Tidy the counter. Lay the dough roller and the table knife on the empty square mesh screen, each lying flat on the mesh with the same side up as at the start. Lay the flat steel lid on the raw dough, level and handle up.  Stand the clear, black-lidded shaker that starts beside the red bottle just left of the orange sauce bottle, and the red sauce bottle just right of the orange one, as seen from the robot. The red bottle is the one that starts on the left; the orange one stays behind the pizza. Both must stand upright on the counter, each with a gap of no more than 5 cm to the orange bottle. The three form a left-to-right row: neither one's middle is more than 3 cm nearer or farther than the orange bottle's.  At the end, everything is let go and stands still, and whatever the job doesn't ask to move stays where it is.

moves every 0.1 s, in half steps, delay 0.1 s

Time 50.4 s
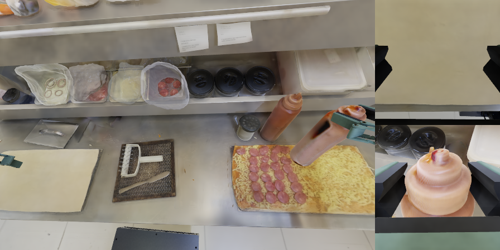C558 R587581307472543586595502530052e594599183 L315632290499600501600501495076e297608248

R577552607512518501490e456532565
R547540571506512500490e469520544
R514514529e487508519
R500500506
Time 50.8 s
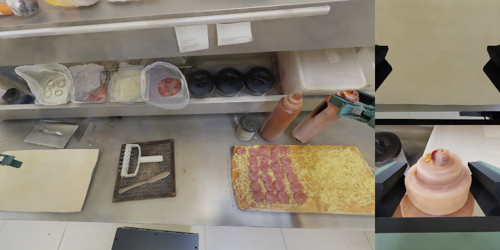C558 R601590326482536591598500520052e586605193 L315632290499600501600501495076e297608248

hold
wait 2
R496508506
R493516514
R493518516
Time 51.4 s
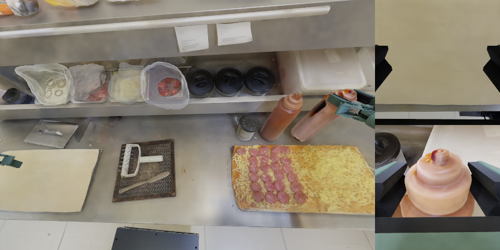C558 R600591327482536592598501519052e586605194 L315632290499600501600501495076e297608248

R495518516
R495520512
R495522510
R496522506
